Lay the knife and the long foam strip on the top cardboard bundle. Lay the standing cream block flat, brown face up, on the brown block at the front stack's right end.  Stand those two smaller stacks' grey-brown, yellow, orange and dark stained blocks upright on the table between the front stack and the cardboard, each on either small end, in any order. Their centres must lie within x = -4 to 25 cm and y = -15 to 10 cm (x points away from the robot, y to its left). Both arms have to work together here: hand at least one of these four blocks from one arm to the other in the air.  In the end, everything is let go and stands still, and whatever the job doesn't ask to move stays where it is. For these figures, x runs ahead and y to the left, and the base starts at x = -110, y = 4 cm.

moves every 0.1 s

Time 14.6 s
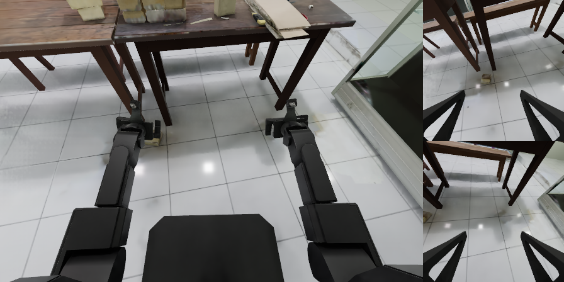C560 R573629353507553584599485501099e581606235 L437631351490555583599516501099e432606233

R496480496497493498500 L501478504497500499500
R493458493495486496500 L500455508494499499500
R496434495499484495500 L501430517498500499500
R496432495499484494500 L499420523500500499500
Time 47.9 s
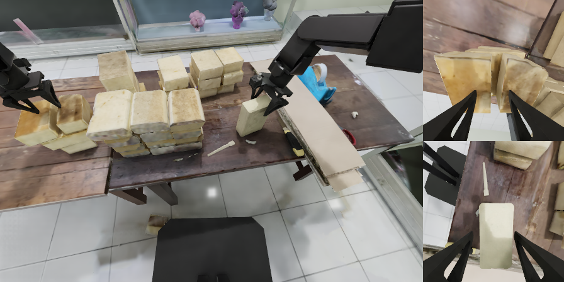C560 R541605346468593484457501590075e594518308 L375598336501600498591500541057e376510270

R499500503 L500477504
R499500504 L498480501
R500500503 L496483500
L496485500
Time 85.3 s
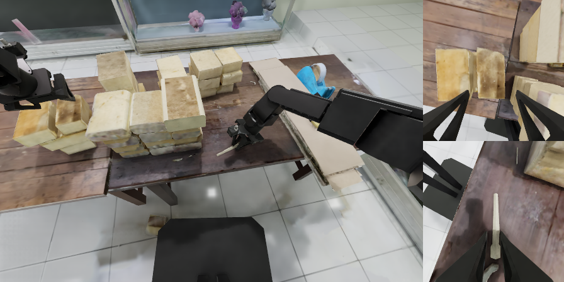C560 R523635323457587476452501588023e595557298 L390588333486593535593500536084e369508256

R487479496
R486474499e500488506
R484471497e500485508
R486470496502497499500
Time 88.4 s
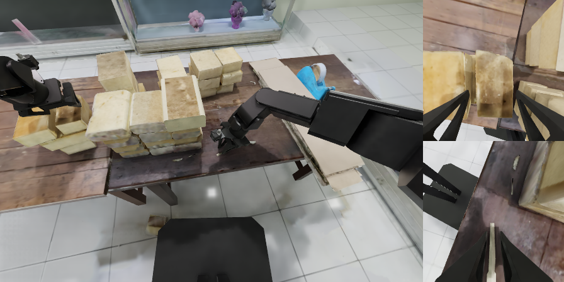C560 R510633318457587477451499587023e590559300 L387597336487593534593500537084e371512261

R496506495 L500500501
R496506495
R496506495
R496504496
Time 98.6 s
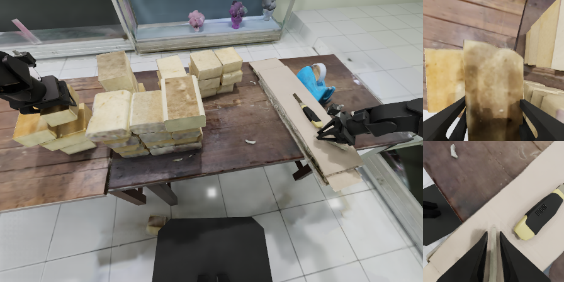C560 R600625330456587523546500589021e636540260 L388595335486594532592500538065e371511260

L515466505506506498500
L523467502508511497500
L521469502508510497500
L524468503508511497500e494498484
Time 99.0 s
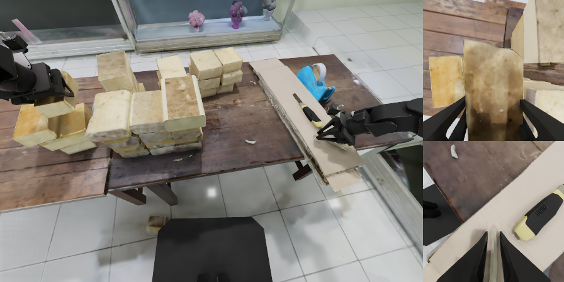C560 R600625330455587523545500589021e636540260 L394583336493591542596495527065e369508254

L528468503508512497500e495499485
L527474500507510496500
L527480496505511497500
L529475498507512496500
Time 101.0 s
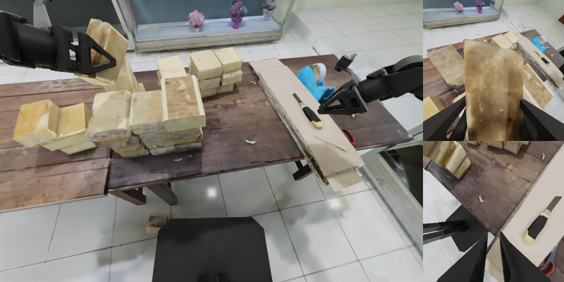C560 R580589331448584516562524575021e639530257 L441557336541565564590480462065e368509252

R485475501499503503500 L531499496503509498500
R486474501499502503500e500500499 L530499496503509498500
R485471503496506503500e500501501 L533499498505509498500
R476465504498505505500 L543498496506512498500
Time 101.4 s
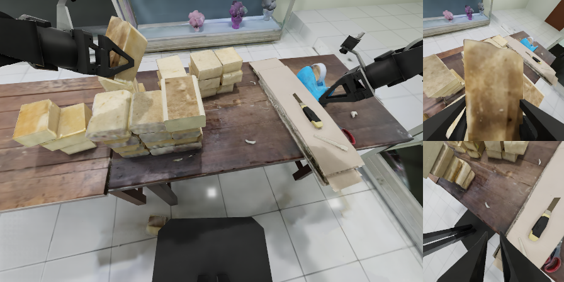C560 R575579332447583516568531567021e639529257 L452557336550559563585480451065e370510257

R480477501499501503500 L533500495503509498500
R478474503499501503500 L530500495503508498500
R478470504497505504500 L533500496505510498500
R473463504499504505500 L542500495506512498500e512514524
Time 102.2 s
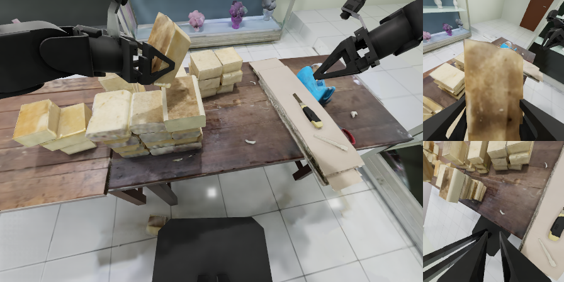C560 R561561332441580514573545551021e637527263 L476555334568546557569484430065e376516271

R479473502500501503500 L529502497503508499500
R480475502499502504500 L524501501503506499500
R478472502495506505500 L530501500505508498500
R471464504497506505500 L538503498505510498500e519516525
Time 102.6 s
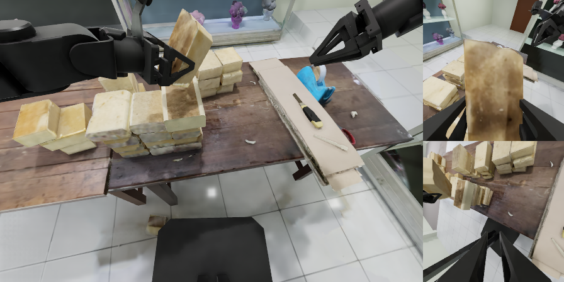C560 R555553333439578513575551542021e635527268 L485554334574541553562487423065e380518277

R477473502500502504500 L528504497502508499500e514514518
R478477501500501503524 L525501500503507498500
R477476503498504502524e489490520 L529497503506507498500
R468469503500501503514e485488526 L537498501505509497500
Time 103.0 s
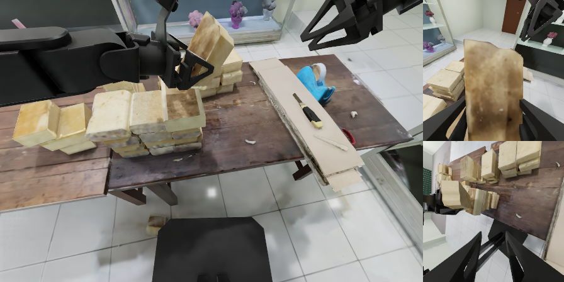C560 R544542333436575514575557535044e631524275 L498555332582535545551491414065e387523285

R475478501 L530501497503508498500
R481488501499501501534 L520502501503505499500
R483490502498503501534 L518502501503505499500
R480488500500500502521 L519503501502504499500
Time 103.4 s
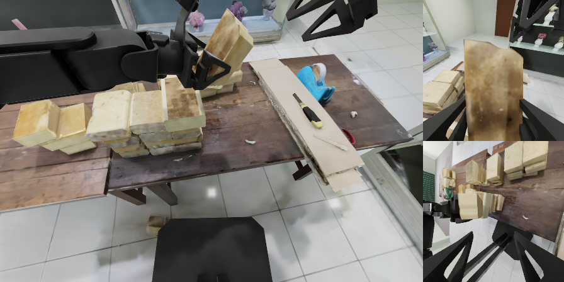C560 R537537334435575514574559531076e627522282 L506554332586530540544494410065e392525290

R482489500500500502500 L518503499502504500500
R487491501 L514503499502504500500
R489490501501500501500 L511502500501503500500e508508506
R490491501500500501500e492504510 L511502500501502500500e508508505
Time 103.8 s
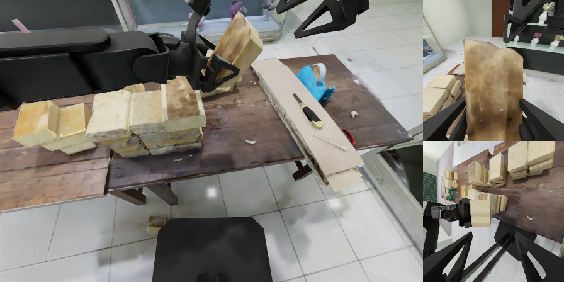C560 R533536333434574513574560529078e624522285 L510555332588529537540496408065e395526293

R490492501e491506510 L511500500501502499500
R489492502501501502500 L511499500502503500500
R491497501 L510499501502502499500
R494497501 L508499501
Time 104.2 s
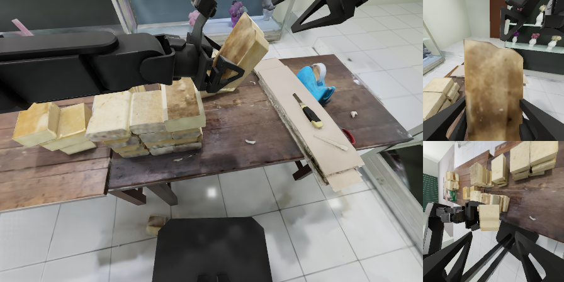C560 R531533334434574514574561528078e621523288 L513555332589528536538497407065e397528294

R495498501 L506500500
R498498501 L504500500
R498498501 L504501500
R498498501 L504500500
R498498501 L503500500
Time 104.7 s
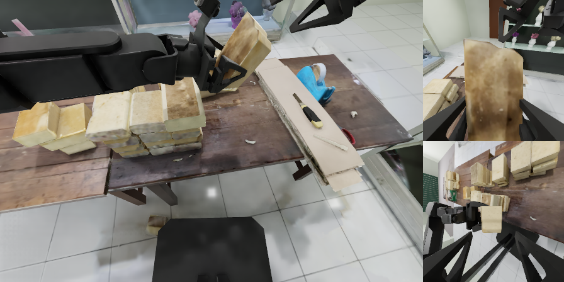C560 R530533334434574513574561528078e621523289 L514554332590527535537497407065e398528295

R498498501
hold
hold
hold
R490508503
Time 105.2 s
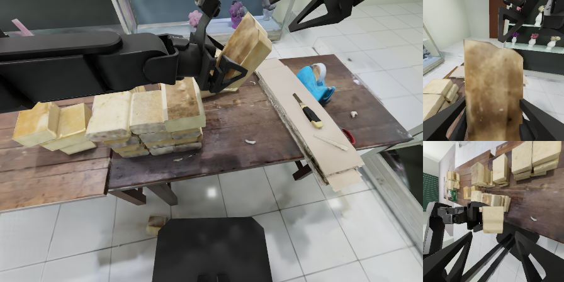C560 R529533334433573513574562528078e620523289 L514554332590527535537497407065e398528295

R482515504
R483516500
R488519500497499500500
R491517502
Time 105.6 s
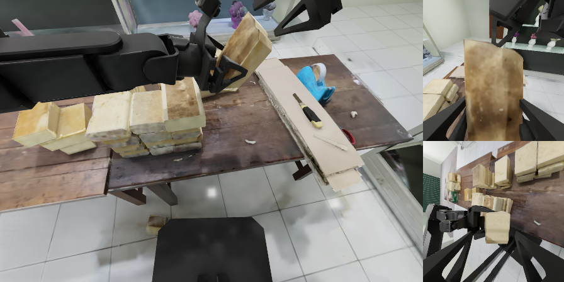C560 R523536335432572515573562529078e617526292 L515554332590527535537497407065e398528295

R490518501
R494513500
R496512501e495510503
R497512502e495510503
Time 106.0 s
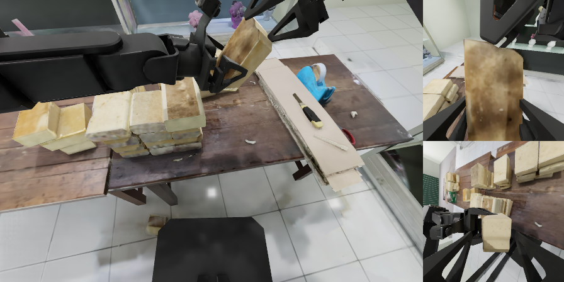C560 R520540336433573515573562529078e614528294 L515554332590527535537497407065e398528295

R493512499
R495508501
R496508502
R495511501
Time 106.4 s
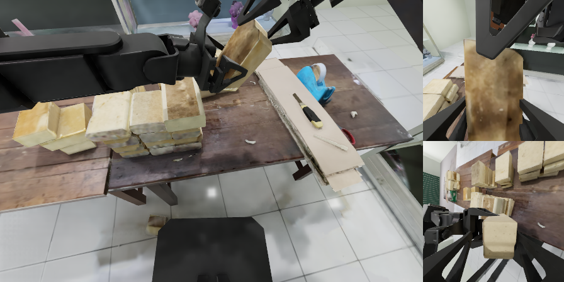C560 R518542335432572514572562530078e613530295 L515554332590527535537497407065e398528295

R498509501
R500508501498500499495
R501506501499500499495
R501506502499501499495
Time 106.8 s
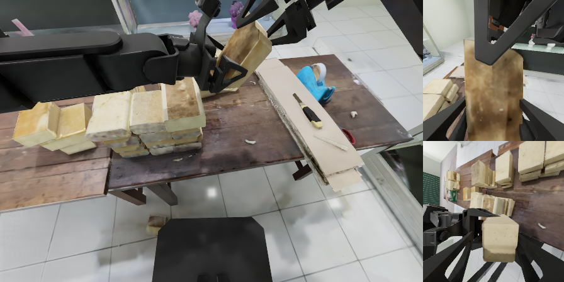C560 R517542335432572514572562530073e612531295 L515554332590527535537497407065e398528295

R501506501498501499495
R501506501498500499495
R501505501499500499495
R501503502499501500495
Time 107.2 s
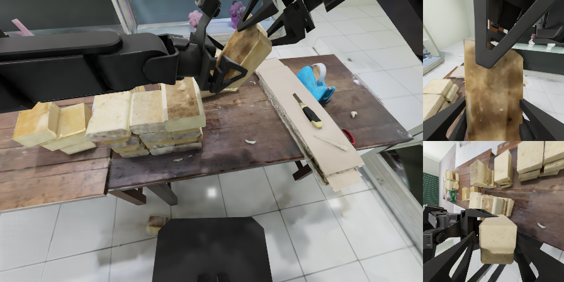C560 R517543336433573514573562529065e612531296 L515554332590527535537497407065e398528295

R501502500499500500495
R500500500499500500495
R500499500500500500495
R500499500500500500495
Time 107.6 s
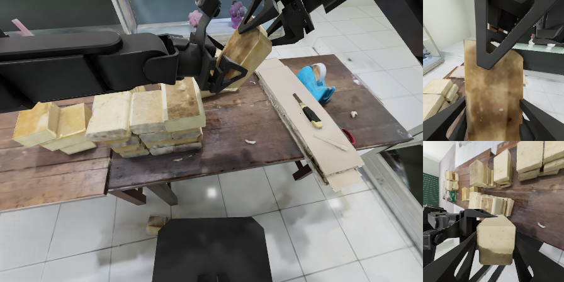C560 R517544336433573514573562528058e612531295 L515554332590527535537497407065e398528295

R500499500500500500495
R500499500500500500495
R500499499500500500495
R499499499501500500495
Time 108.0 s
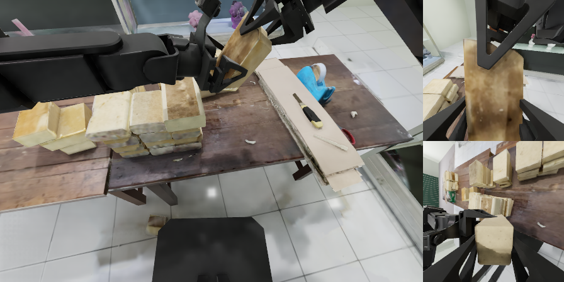C560 R518544336433573514573562528050e612531295 L514554332590527535537497407065e398528295

R499499499501499500495
R499499499500499500495
R500499500500500500495
R500499500500500500495
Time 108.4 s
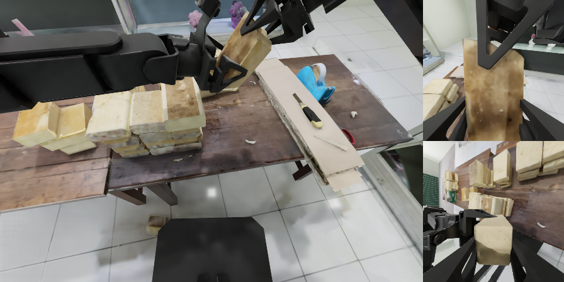C560 R518544336433573514573562528046e612531295 L514554332590527535537497407065e398528295

R500499500501500500508
hold
hold
hold
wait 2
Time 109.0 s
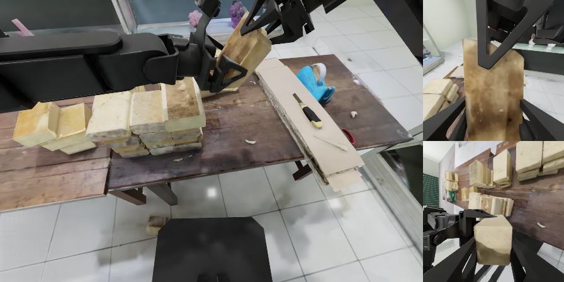C560 R518544336433573514573562528046e612531295 L514554332590527535537497407065e398528295

L500500500500501500528
R501500501 L500500500500501500528
R505495503 L486496497500499501517
R510490505 L472493492
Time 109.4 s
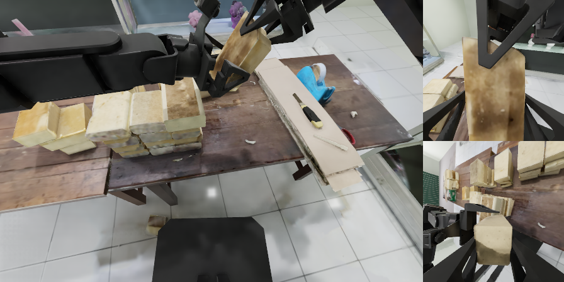C560 R517544336433573512573562530046e612531295 L513555331590528535537497407091e396528294

R511488506 L468491489
R513500516502501496500 L466493493498496500500
R513513523504500493500 L466495493496494501500
R513522525503502491500 L466497493497494502500
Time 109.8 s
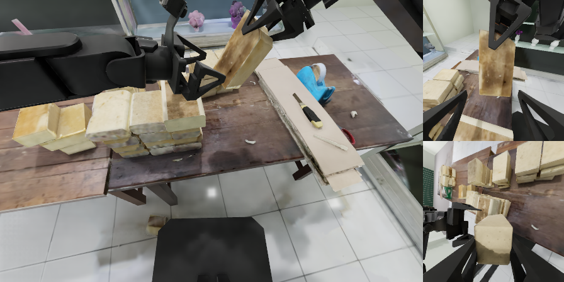C560 R519546339436576513575556535046e612529296 L499555329587531539543494410091e386525284

R511527523503501491500 L464501495496492502500e475499471
R509528524504499490500 L466504495494491502500e478501471
R508531524503500490500 L465507494493490502500
R507531525503500490500 L464511493492490503500
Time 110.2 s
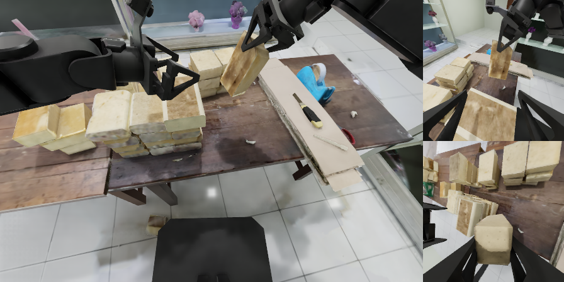C560 R522558347447583517580543541046e611529297 L485556329579537549556490418091e378524274

R503531523504498490500 L464511493492490502500
R504532523503499490500 L465512493492490502500
R505532523503499490500 L464512494492490503500
R505533524504499490500 L465511494493490503500
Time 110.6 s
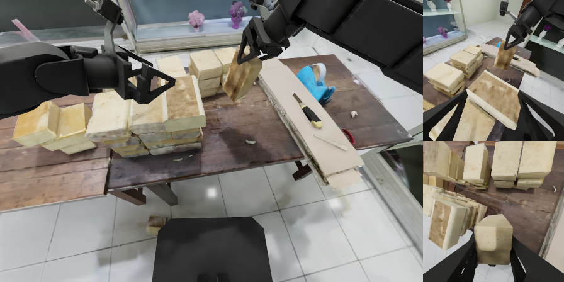C560 R522570355457588521583529548046e606529300 L471559328569545556568485428091e372521263

R505533523504499490500 L464511494493490503500
R505534523503499490500 L465512493492491503500e488498472
R506534523503499490500 L464512494492490503500e489498472
R507535523503500490500 L464511495492489502500
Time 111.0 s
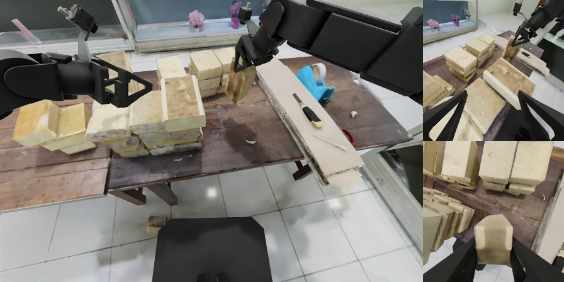C560 R523581363468591526583514554047e600531304 L456564327558554561579482441091e368519254

R507536520503500490500 L464509495493489502505
R506539517503500491500 L464510495493489502505
R505539515502499491500e483517506 L464511495492490503500
R506538509500500494500e487520502 L463511496492490503500
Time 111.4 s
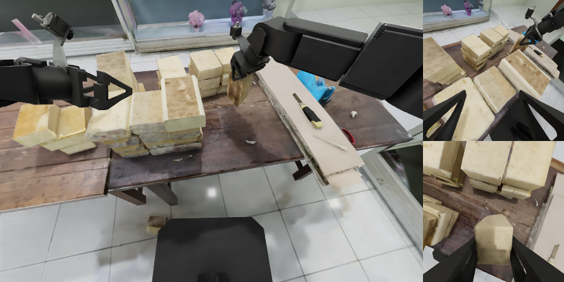C560 R524594370478592531582500558047e594534307 L443567326548562562586479454095e366516246

R504537505498503499500 L462510497493489503500
R505535503 L459511499493488503500
R505529504 L460512498493488503500
R504525501 L459513498492488504500
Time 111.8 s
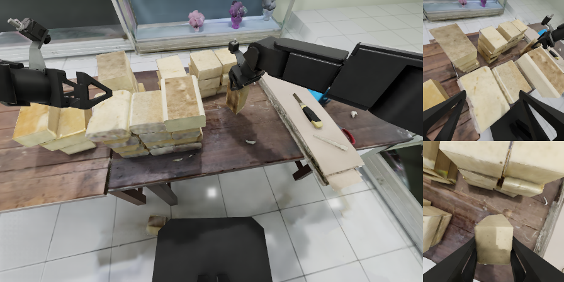C560 R524605370478593531583501556047e591540307 L429571326535569563593480470095e365514239

R504522501 L461513496492488503500
R504519501 L460511498493488503500
R503517501 L459513496492488503500
R503514501 L459512497492488503500
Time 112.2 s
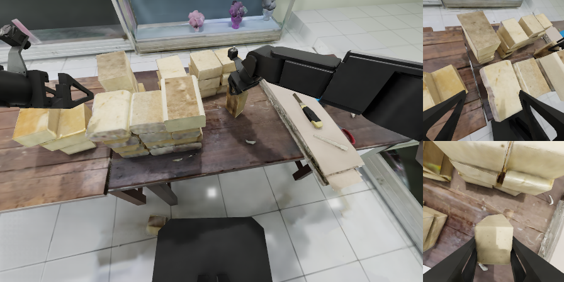C560 R524610371478593531583501556047e590543306 L415574325523576560597482486095e364512236

R503510500 L459513496492488503500
R504507500 L459513496493488503500
R504505501 L459513496492488503500
R504505501 L459513495492488503500
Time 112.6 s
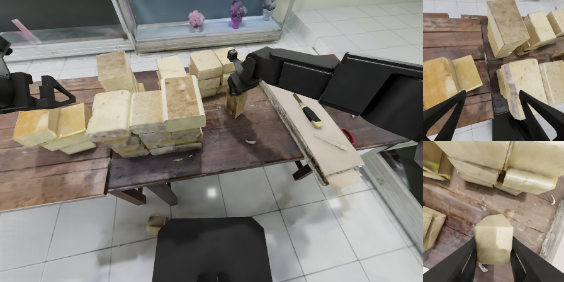C560 R524611370478593530583501556047e590543306 L400578325510583555599486503095e364511234

R504505501 L459512496492488503500
R504505501 L459512495492488503500
R502504500 L458512496493488503500
R501502500 L459512496493488503500
